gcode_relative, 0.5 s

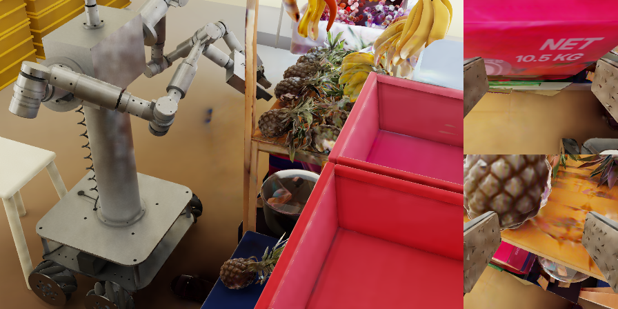R 480 199 862, 70 35 -62, 38 -92 -9, 62. L 377 441 711, 58 2 -82, 0 -100 -2, 78. Camera 1045 -1422 1849, -32 74 -59, 92 39 0

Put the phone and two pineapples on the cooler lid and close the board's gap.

T1 G91 G1 X73.4 Y48.2 Z52.2 A5.9 B3.4 C-10.5 S61.7
